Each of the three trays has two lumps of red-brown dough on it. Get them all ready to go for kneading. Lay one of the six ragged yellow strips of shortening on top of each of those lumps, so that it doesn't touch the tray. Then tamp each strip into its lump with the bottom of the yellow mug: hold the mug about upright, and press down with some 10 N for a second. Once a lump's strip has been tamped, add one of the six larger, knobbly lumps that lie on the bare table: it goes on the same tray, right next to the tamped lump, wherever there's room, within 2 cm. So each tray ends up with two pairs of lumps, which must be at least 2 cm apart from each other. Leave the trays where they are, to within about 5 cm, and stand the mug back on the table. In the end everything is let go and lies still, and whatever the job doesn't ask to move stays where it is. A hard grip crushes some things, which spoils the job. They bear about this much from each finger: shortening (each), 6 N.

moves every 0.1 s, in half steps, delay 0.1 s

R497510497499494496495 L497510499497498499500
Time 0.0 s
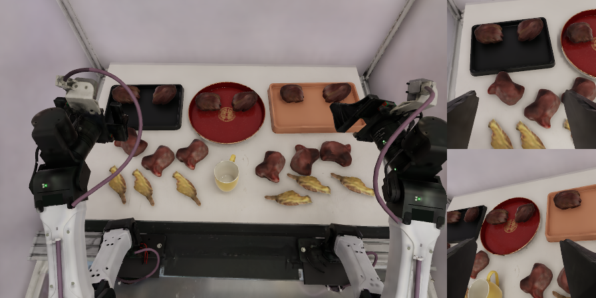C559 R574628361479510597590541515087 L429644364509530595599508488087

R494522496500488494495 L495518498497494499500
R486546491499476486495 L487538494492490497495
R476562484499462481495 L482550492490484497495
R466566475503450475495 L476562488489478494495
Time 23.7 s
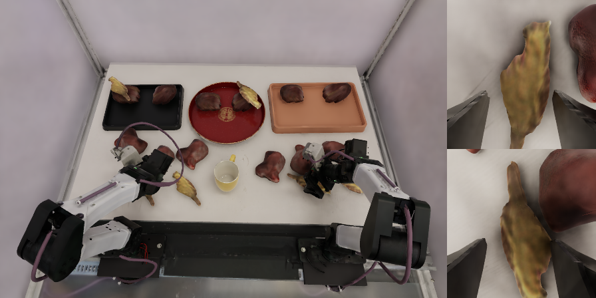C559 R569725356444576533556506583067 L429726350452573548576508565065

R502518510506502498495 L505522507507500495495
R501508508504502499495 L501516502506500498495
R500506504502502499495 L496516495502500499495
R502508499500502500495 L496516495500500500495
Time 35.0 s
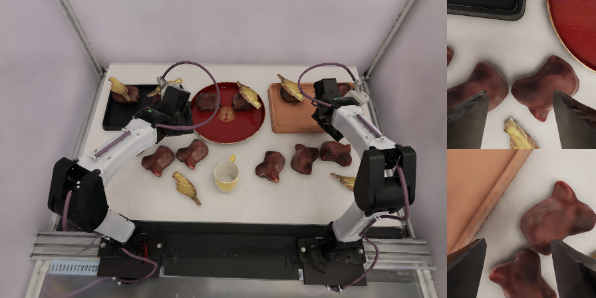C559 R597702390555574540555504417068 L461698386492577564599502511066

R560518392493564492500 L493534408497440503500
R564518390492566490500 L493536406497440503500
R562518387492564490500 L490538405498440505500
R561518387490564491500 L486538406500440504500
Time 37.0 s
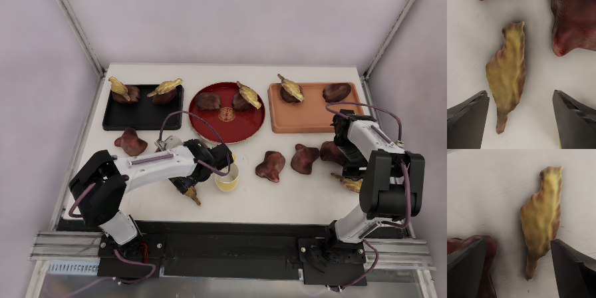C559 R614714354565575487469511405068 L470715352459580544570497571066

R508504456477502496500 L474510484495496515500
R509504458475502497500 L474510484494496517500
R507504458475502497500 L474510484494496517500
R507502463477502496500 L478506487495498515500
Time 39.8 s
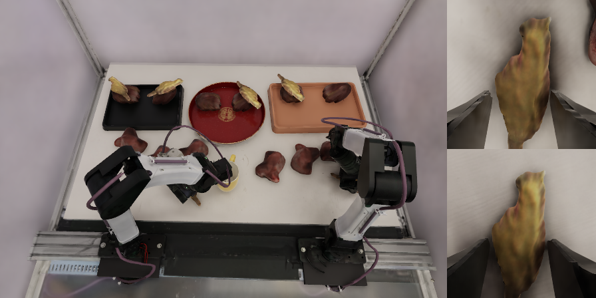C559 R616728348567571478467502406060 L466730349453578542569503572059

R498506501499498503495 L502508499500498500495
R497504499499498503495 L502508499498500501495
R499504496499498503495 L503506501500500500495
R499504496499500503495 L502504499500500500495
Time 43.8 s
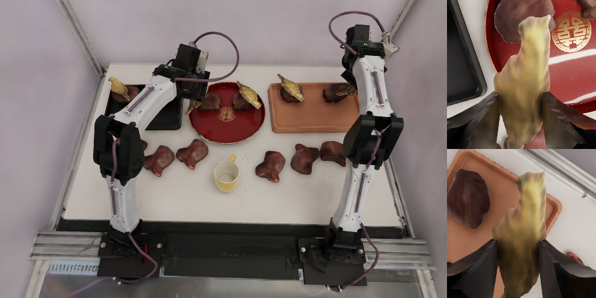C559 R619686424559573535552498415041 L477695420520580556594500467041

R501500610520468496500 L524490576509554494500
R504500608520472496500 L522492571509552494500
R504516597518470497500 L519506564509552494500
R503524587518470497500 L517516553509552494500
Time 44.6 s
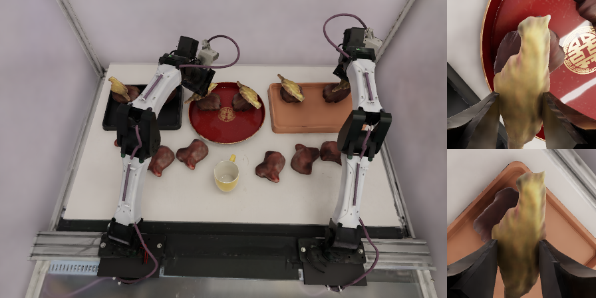C559 R619698444548572550572500431041 L480709435535583543577500436041

R500514543511484500500 L515486526515534490500
R502516538509486501500 L512490525513532488500
R504510537511488500500 L512490525513528488500
R503500533513490499500 L512480525514524488500
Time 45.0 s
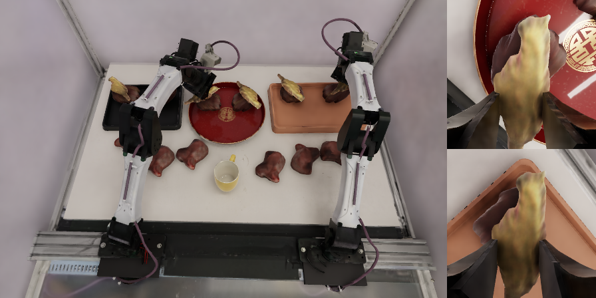C559 R619704446544574551576498436041 L480713436539583539570500428041

R503492533514492499500 L510476520514520488500
R502492532513492499500 L510472520514520488500
R502492532513492501500 L510478520514520486500
R504496531513492501500 L510482520512520487500
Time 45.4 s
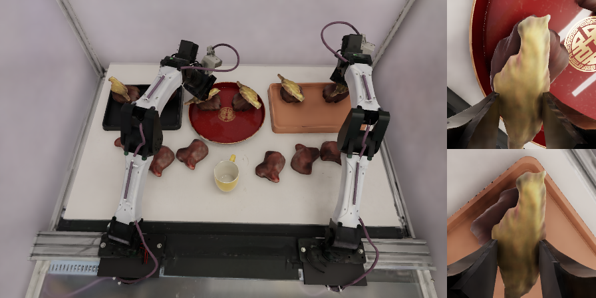C559 R619707447542575551579498438041 L480715437541584537566501425041

R503496529513494501500 L508486520512520487500
R504496526513496499500 L510486520512516487500
R502490527513496499500 L510480520512514487500
R503484529514498499500 L510476520512512487500
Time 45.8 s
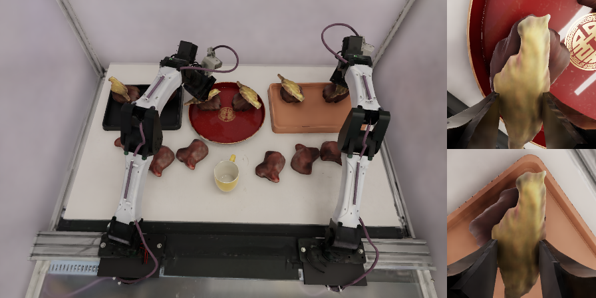C559 R619709447541575552580498440041 L480716437543583535563501423041

R503482529514498499500 L509478518510512487500
R503482529515498500500 L509478518510512487500
R503482529515498500500 L509478516510510487500
R501482525514498499500 L510480513509508490500
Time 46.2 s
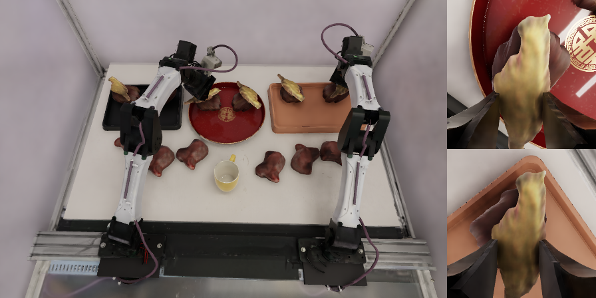C559 R619709448540575553580499441041 L481715438545582536561501421041

R504486520511500500500 L510484509506506493500
R501490513506500500500 L509490501
R500494504 L506492498
R501496502 L504494499
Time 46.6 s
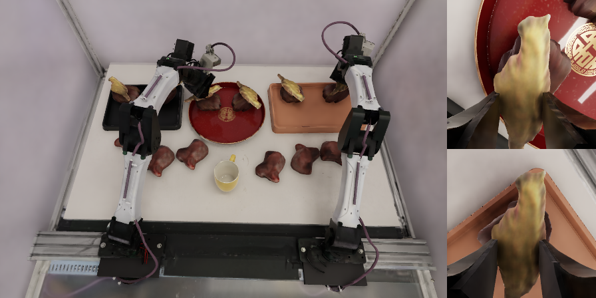C559 R619707450540572556581501441041 L481714440549579537559501419041

R501492502 L502494499
R501490502 L500494500
R501490502 L502494499
R500494500 L500494500
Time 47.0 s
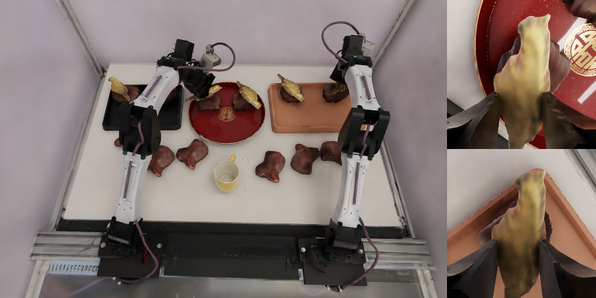C559 R619707451540572556581501441040 L482714439550579537559500419041

L500494500
R499504496
R499504496
R499504496 L499502496
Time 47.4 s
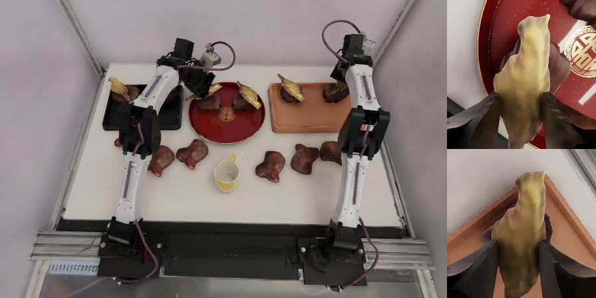C559 R619706451540571557581502441040 L482713440550578537559501419041

R499504496 L499504496
R500504496 L497502499
R500504496
R499504496
R499504496
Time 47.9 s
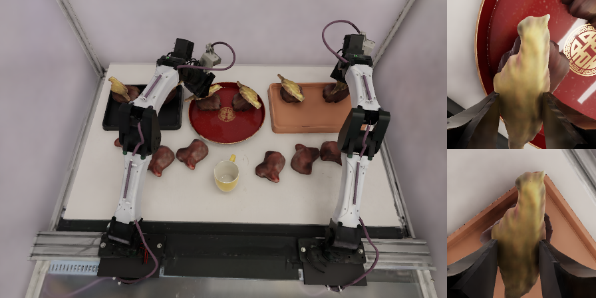C559 R619706451540571557581502441040 L482713440550579537559501419041

R499502498
R499502498
hold
hold
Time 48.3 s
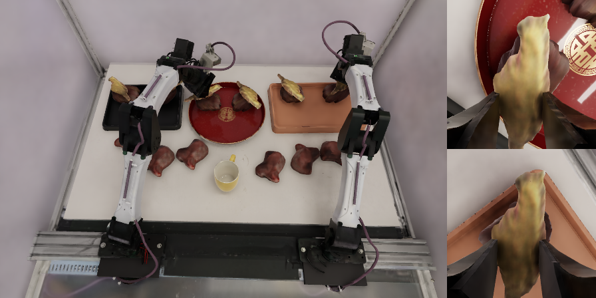C559 R619707451540572557581501441040 L481713439550579537559501419041

hold
R505504502503502503500 L495506498499502503500
R509508505505502507500 L490510497500504504500
R509516505506504510500 L490516496499506507500
R509522507510504513500 L488522496499506509500
R507530508509504512500 L490528496499506507500
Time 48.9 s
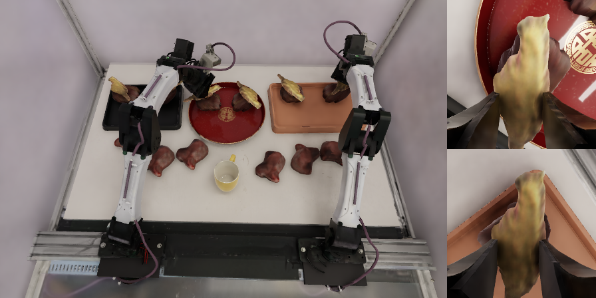C559 R620707451539573557580503440040 L481714439549580536558501419041

R501532508507502508500 L493534499498504505500
R496510512510500504500 L495534498
R496504512509500505500 L495534498
R497502508509500505527 L495532498497502503525
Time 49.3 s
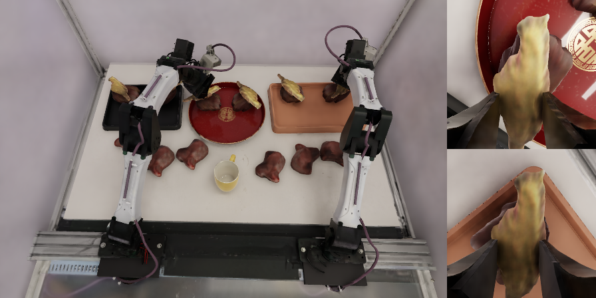C559 R621712450538573556580505440040 L480714439548580536557503418041

R497502508507500506527 L494532496497502503525
R496504506506500504521 L495530498497502503519
R498498505506500504500 L494528496
R499486503 L497504497
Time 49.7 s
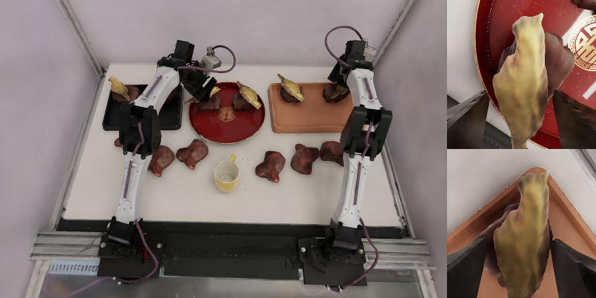C559 R621713451537573558580507440067 L480716439548580536557503418066

R500468500 L497484497
R502444499 L497448497504500499500
R504424499 L499416496509500496500
R491406484504492499520 L501384482510500494520
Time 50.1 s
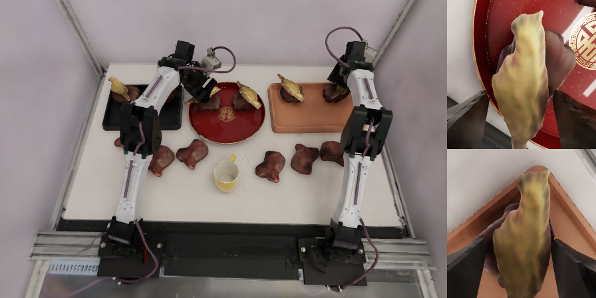C559 R621712451536573558580509440067 L480716439547581535556502417066

R478408466499484498520 L504352466510500494520
R477442458493484499514 L505354470512500493514
R467444449494480496500 L511356452512500491500
R460442447498478494500 L514378434507500491500
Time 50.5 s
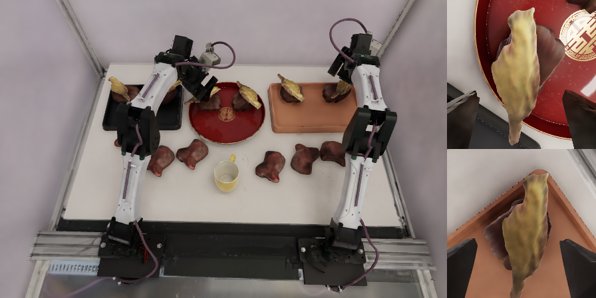C559 R619703449533572561582510443087 L479707437547580536556503417085

R452444439498476494500 L516400412499500492500
R458438465504478494500 L522422426500500494500
R450434473510476494500 L530432423503500490500
R444440468509474494500 L529442417503500490500
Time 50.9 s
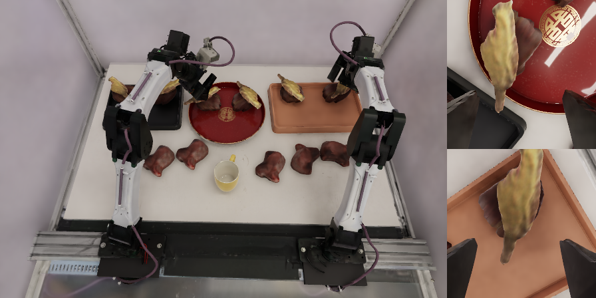C559 R615699441529574560585508449087 L480697427549580536556503417085

R438450452504472494500 L526446403503498490500
R449450469506476493500 L527434433509498490500
R449448469508476493500 L529430437513498488500
R447452465509474494500 L528438435513498488500
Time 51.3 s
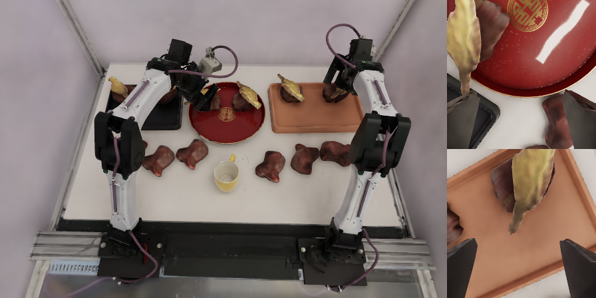C559 R608695434524574563590507457087 L482694414550580534555501416085

R441458450504472494500 L526452414508496488500
R448458463504476494500 L524454430509496490500
R447454465509476494500 L527448433513496488500
R446460461507476495500 L525452434512496487500
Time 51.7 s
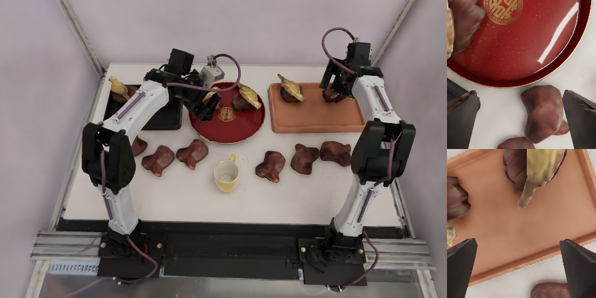C559 R602692428519574565593506465087 L485692403552578535554501416085

R440470447504472494500 L525464417508496488500
R448468461504476494500 L523462433508496488500
R446466461504476494500 L524462432508496488500
R448468461505476496500 L524466430510496487500
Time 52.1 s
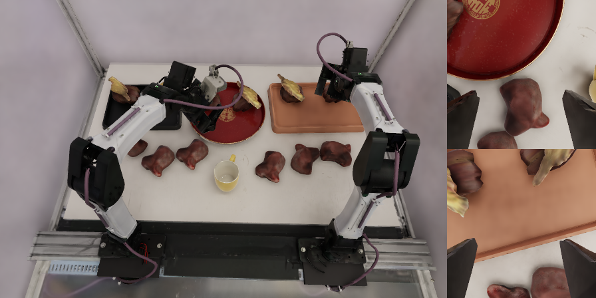C559 R595689421514573567596506474087 L487690391554576536554502416085

R442476448502474495500 L522478416506496489500
R450478455502476495500 L520474432506496489500
R448476456504476494500 L522472435508494488500
R447480454504474494500 L521478434508492488500
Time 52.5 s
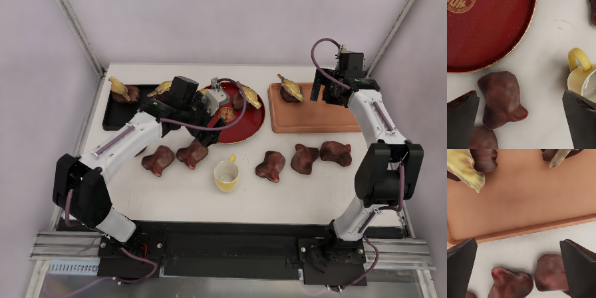C559 R589688415509573568598505482087 L489690380556575536553502415085

R441486444502472495500 L522490416506494489500
R451484457503476497500 L518486432506494489500
R451484457503476497500 L519486439508494488500
R450492455502476495500 L517494441506492487500
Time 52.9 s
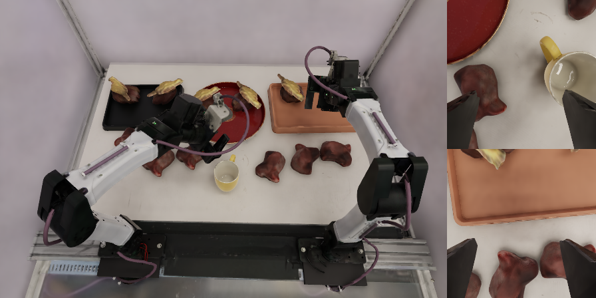C559 R581686408503572569600504492087 L492691367558572538552503415085

R443500443500474496500 L522508425506494487500
R452496455500476496500 L519500439504494488500
R459496463503480497500 L516502453506492487500
R467502470503482497500 L515504468506490487500
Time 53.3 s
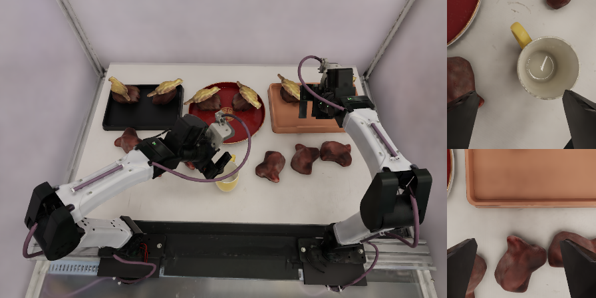C559 R575686401497572569600503501087 L494694356559571538551503414085

R468512468500482496500 L513516469504490490500
R468510474500482496500 L514512471504492490500
R474502483503484497500 L513502480506492487500
R478496489504488499500 L511492489506492487500
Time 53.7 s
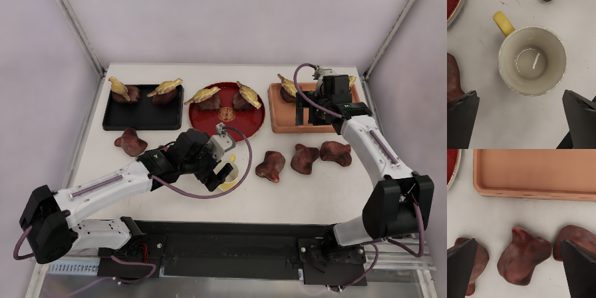C559 R572688397494573568600503506087 L495699351559571539552503415085

R482498492504488499500 L510490494506494487500
R484500493504490499500 L510492498504494488500
R484504493503488497500 L509498496504496490500
R484506491503488497500 L509500496503496490500
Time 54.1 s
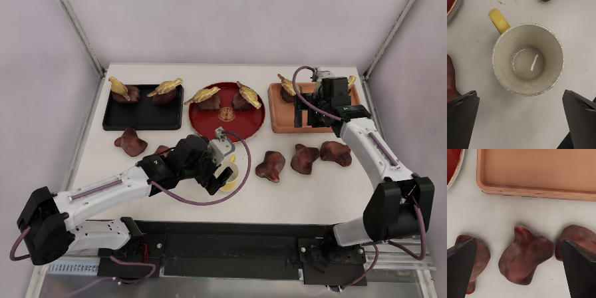C559 R570690396492573568600503508087 L495702349560569541553504416085

R483504494503488497500 L511498496503496490500
R483502494504488499500 L511494496503496490500
R486496497506490498500 L510490498503496490500
R486494497506490498500 L510488498503496490500
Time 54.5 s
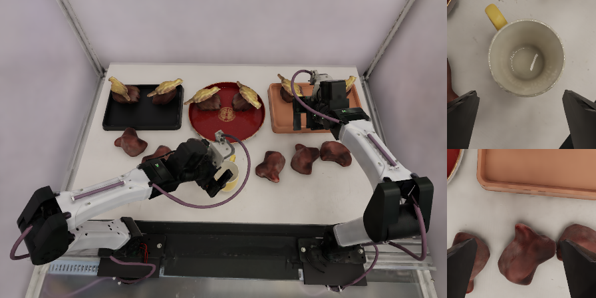C559 R569692395491573567599502510087 L495704348560568541554504416085

R488492498504492499500 L508486499503496490500
R488492498504492499500 L508486499503496492500
R488492498504492499500 L507484497501496493500
R488492498504494499500 L507484497501498493500
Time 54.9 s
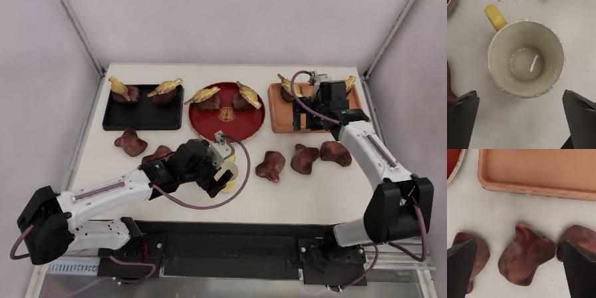C559 R569692395491573568599502512087 L495704349561568542554504416085

R493494499 L506484498501498493500
L504488500
L503494501
R502504499
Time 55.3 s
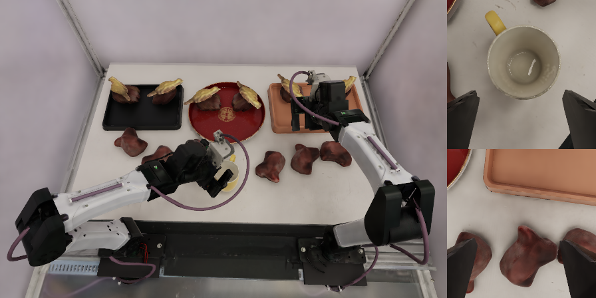C559 R567690395489572569599501514087 L496702348562565543555503416086

hold
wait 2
L509514505
L517524510
L532546520
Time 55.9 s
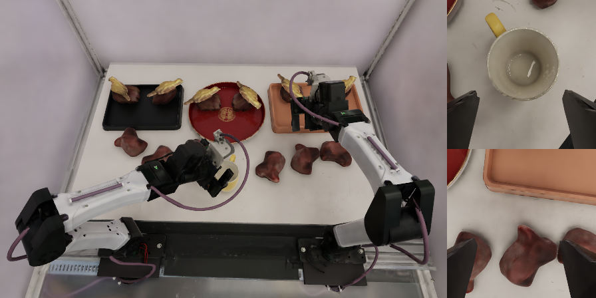C559 R567690395489572569599501514087 L497702348563565543555503417085

L543564528
L544562530
L544548530
L538526526504502494500
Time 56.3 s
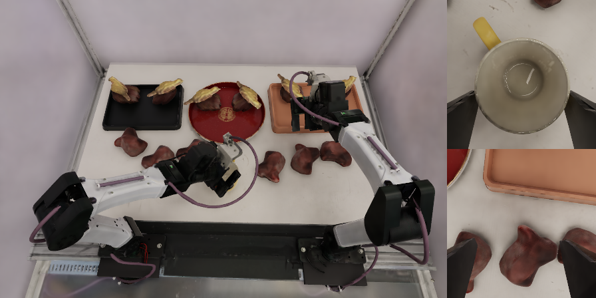C559 R567690395489572569599501514087 L502713352560568542555503416085

L533516523506502493500
L524508516504502494500
L515500511
L509496505
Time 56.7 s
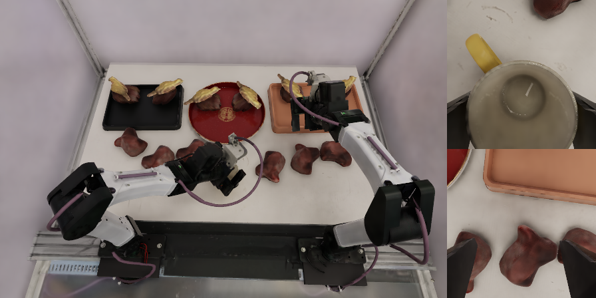C559 R567690395489572569599501514087 L505716355561566543555503416085

L505498502
L503500503500502500460
L503502501500502500460
L501502502500500500460
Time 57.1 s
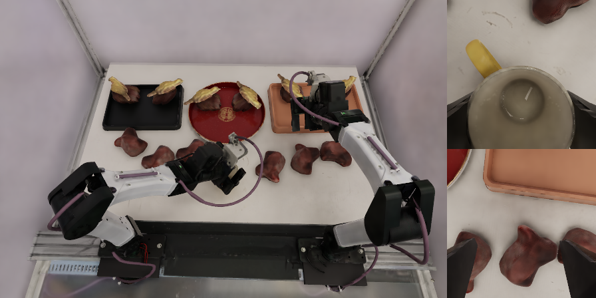C559 R567690395489572569599501514087 L506716355562565543555503416079

L501502502500500500460
L501484502500500500460
L501466502
L499438507500498500490
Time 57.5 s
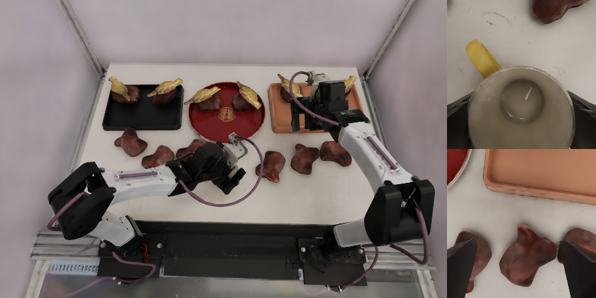C559 R567690395489572569599501514087 L506716355562565543555503416079

L497410514500496500490
L494398539503490497490
L494388567507486491490
L488398582509482490490
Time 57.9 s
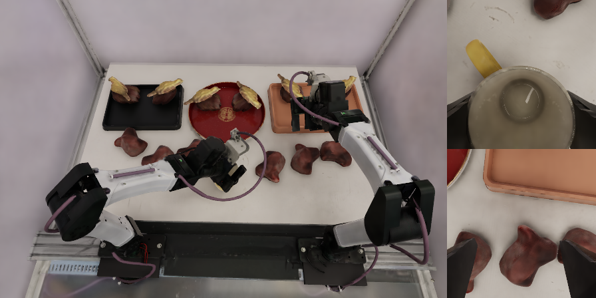C559 R567690395489572569599501514087 L505711356558570542556503417079

L482414589507482491490
L484428588506486493490
L487438591507488495490
L493448568507494495490
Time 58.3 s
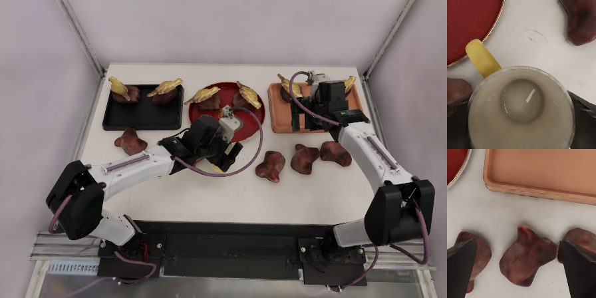C559 R567690395489572569599501514087 L501702369554568549566502425079

L495444569509494494490
L493440574508494493490
L491432592510490492490
L494436578512492491490
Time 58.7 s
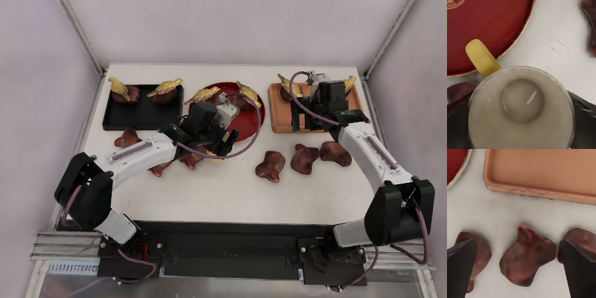C559 R567690395489572569599501514087 L498701379550570551570502429079

L492438577512492493490
L492440577510492494490
L488438593510490494490
L487440581512490493490
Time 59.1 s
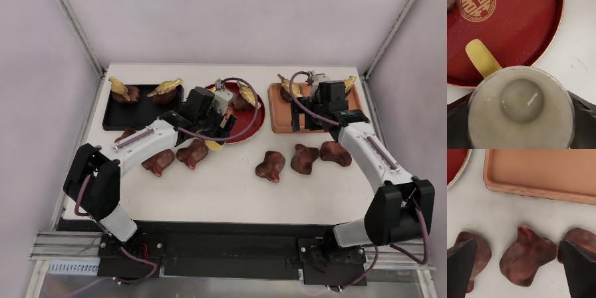C559 R567690395489572569599501514087 L496698389547570554575502434079

L486440579512490493490
L488440578510492494490
L487436596510488494490
L487440581512490493490
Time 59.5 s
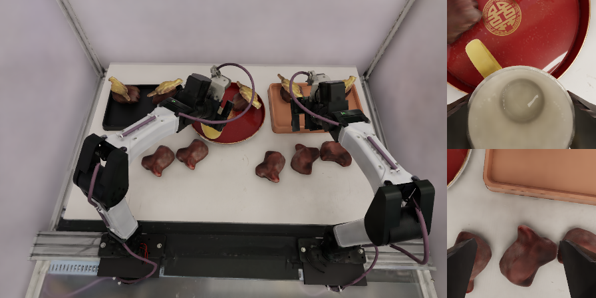C559 R567690395489572569599501514087 L494697398543570557578502438079

L482442578513490495490
L481442577511490496490
L482438595513486495490
L481440581513488495490
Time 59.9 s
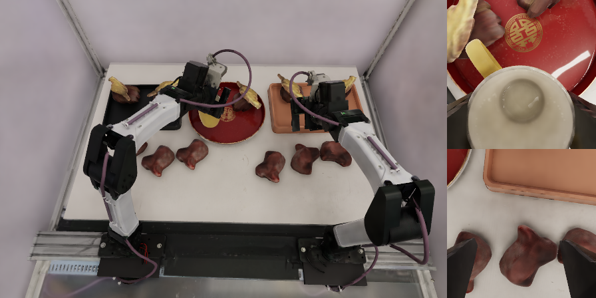C559 R567690395489572569599501514087 L491695411539570560583502444079

L476444579513488495490
L476444579511486496490
L477440593511484496490
L480442579513486495490
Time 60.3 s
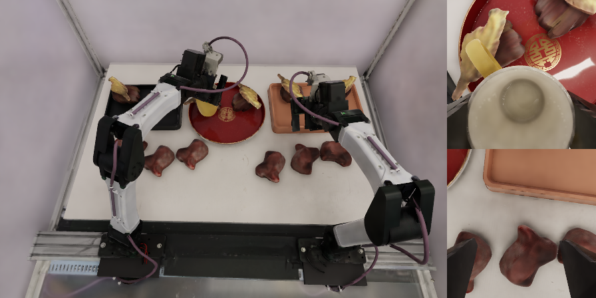C559 R567690395489572569599501514087 L489694423536569562586502449079

L476448568511486496490
L477452555509486496490
L482448557511488496490
L482446557511488496490
